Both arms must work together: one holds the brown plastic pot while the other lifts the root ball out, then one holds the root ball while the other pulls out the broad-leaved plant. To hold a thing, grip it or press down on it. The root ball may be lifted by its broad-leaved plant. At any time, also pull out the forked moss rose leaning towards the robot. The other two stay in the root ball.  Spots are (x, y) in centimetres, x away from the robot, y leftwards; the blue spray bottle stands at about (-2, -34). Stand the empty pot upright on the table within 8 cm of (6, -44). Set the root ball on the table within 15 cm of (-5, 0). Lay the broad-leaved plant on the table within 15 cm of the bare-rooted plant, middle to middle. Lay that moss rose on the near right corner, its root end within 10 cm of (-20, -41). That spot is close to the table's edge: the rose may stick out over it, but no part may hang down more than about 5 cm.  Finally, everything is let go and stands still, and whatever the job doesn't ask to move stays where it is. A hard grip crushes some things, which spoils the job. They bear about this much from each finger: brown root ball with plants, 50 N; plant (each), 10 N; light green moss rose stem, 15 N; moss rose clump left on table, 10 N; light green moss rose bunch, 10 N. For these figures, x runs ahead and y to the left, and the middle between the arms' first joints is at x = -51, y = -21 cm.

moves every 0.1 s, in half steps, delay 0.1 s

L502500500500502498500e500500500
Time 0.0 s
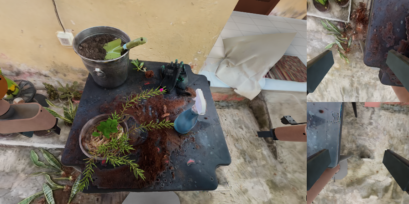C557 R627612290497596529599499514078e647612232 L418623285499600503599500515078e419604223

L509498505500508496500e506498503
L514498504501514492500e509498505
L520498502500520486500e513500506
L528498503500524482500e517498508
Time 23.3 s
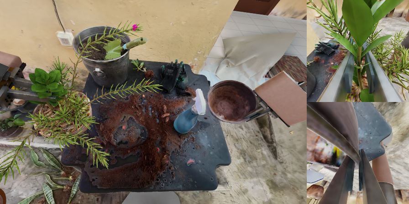C557 R594597300462592490563517424005e654589263 L454564288593535505505499400015e405593229

R510522596490498515500e457486523
R510534582488496513500e459484523
R506542563488492513500e461484521
R502548547488488513500e462484517
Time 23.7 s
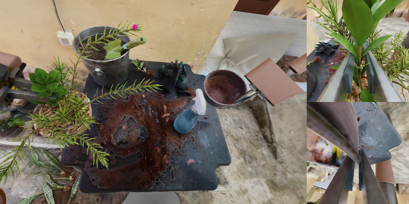C557 R597603319454587483564520426005e646586267 L454564288593535505505499400015e405593229

R496552532486486512500e464484518
R490552517486486512500e466484516
R487550504487484510500e468486512
R485546494489484511500e472488511
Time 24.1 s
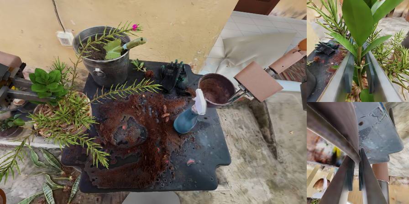C557 R596614324449581471570519432005e639583270 L454564288593535505505499400015e405593229

R483538490491484509500e477490509
R485532488491486507500e481490508
R489522489493490505500e487492506
R493512493496494503500e492496503
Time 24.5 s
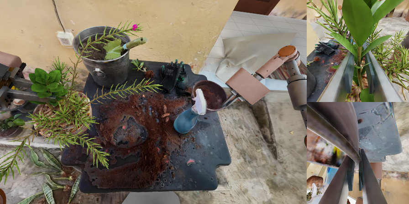C557 R594622322449576460576519438005e635581272 L454564288593535505505499400015e405593229

R496504498e496498501
hold
hold
hold
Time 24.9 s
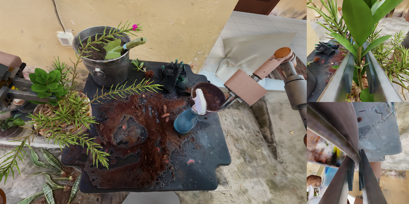C557 R593623322449575458577519440005e634580272 L454564288593535505505499400015e405593229

hold
R500508500e499504496
R500526500e495508493
R500532500e495508493
R498518498e497506496
R498504498
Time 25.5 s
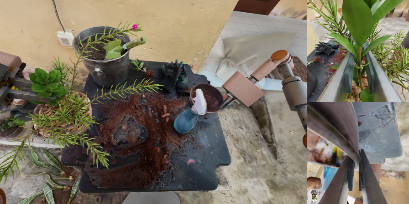C557 R593626322449575458577520440005e633581272 L454564288593535505505499400015e405593229

hold
hold
hold
R502500500500502500524
R502500500500502500524
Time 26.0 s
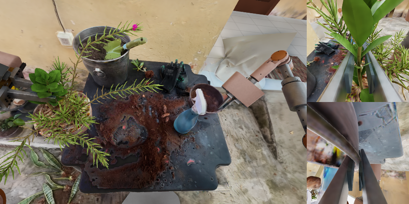C557 R593626322448575458577520440012e633581272 L454564288593535505505499400015e405593229

R500502500500500500509
hold
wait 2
R500490500
R500480500
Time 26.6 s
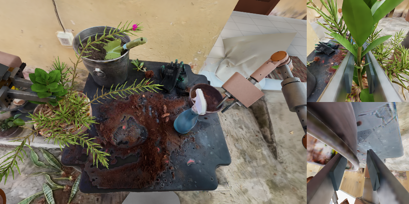C557 R593627322448575458577520439029e633581272 L454564288593535505505499400015e405593229

R500466500
R500454500
R500448502
R500444502
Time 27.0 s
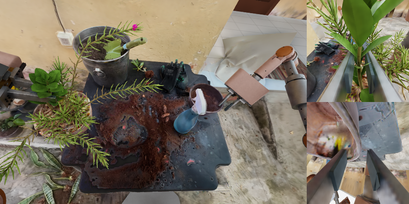C557 R593620322448575458577519439029e633580273 L454564288593535505505499400015e405593229

R500466502
R498488500
hold
hold
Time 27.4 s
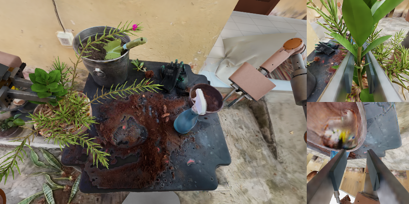C557 R593614322448575459577520439029e632578274 L454564288593535505505499400015e405593228

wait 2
L518528502e511516489
L562596504498500500500e541552459
L612668494e576588421
L641702469e598600393
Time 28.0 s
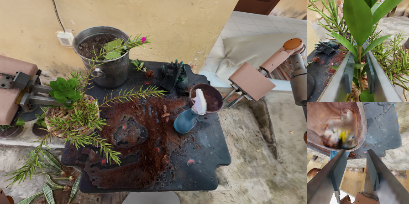C557 R593614322448575459577520439029e632578274 L461576290593535506506501400015e410599223

L635680452e596584389
L594620455e568552418
L543548477e531522461
L511508493
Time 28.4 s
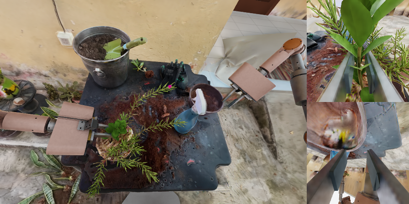C557 R593614322448575459577520439029e632578274 L483607282593535504505498400015e425613206

hold
hold
hold
hold
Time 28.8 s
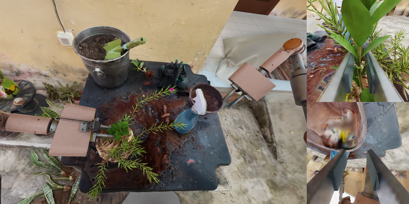C557 R593614322448575459577520439029e632578274 L484607282593535504505498400015e426614205

hold
L500512500e501502494
L500534500e502506486
L500540500e502506484
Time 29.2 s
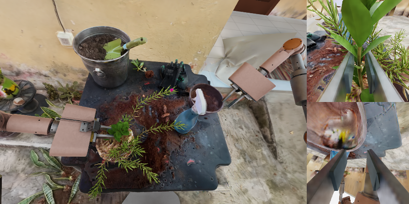C557 R593614322448575459577520439029e632578274 L484609282594535504505498400015e426614205

L500522498e501504490
L500508500
L498504500
hold
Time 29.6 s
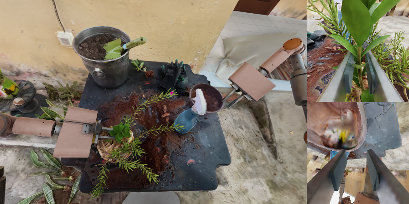C557 R593614322448575459577520439029e632578274 L484611282594534504505499400015e426615203

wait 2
R500500502502500500500e500500500
R498498502508496501500e499506496
R494496501516492500500e497514492
R488492501522490499500e496522485
R482490496531484498500e494528481
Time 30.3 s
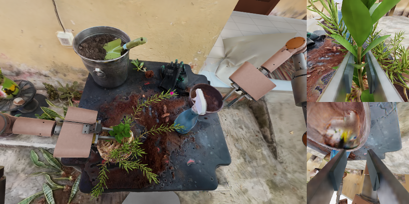C557 R592613323449578463579525444029e632580272 L484611282594534504505499400015e426615203

R477488489536480498500e493534477
R468484480538476499500e491536473
R459480469540470499500e490538471
R451478458544466499500e490540467
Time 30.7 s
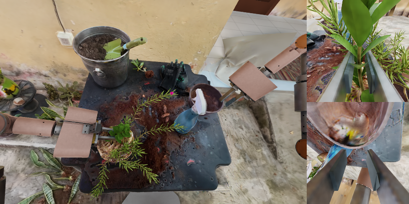C557 R587609320454586477586536464029e630587268 L484611282594534504505499400015e426615203

R446478445544462499500e490542463
R444478433544460501500e490540463
R441478420542458501500e493538461
R442480412540458501500e492536463
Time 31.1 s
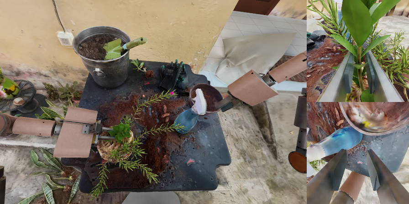C557 R576604309458590493590543502029e628595261 L484611282594534504505499400015e426615203

R447482409536460502500e492532463
R453484410532462502500e492530465
R460488415528466501500e494524469
R469490426524472503500e497520473
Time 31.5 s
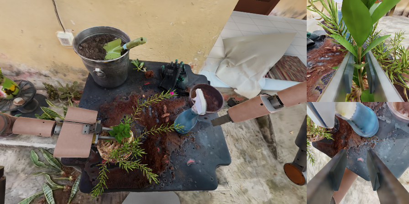C557 R565600291457590504584539537029e627601254 L484611282594534504505499400015e426615203

R479494443518478502500e498516480
R488498466510488501500e497508488
R496500487504496500500e499504496
hold
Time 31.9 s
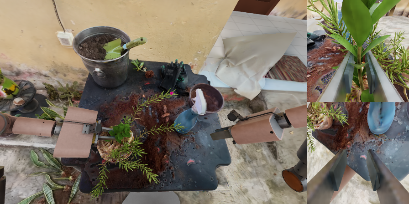C557 R562599281455589507579535551029e626603250 L484611282594534504505499400015e426615203

hold
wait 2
R488500499502496500500e496498503
R456498499506490501500e485492510
R414496496510482501500e471484521
